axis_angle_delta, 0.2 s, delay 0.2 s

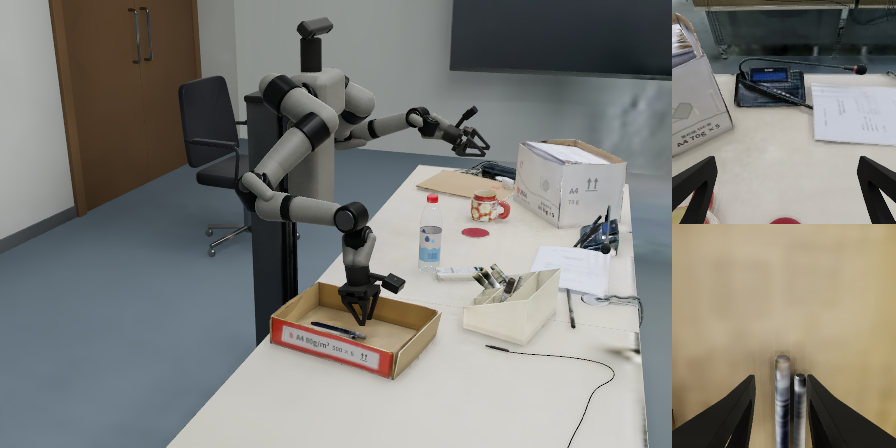R 342 -469 59, 17 -3 -98, -15 -99 1, 32. L 478 335 281, 93 1 -38, 1 -100 0, 89. Base. Camera 797 -1948 858, -31 89 -34, 94 34 0

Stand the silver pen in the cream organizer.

right position: -0.3 0.2 -2.4; rotation: 0.86 0.51 -0.04 1.1; gripper: 2.7
left position: 0.0 0.0 0.0; rotation: -0.53 0.83 -0.18 0.1
